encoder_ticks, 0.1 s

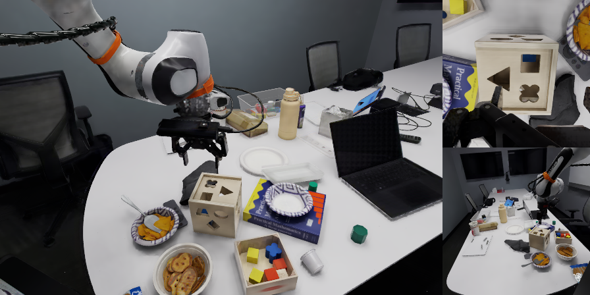R joints -29 6 17 -138 -3 145 -23, 484 -107 248, 0 0 -100, -21 98 0, 87. Camera 26 -395 644, 76 37 -53, 41 -91 -5
1717,2118,2236,477,2019,3695,1781,87

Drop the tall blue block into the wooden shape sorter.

done
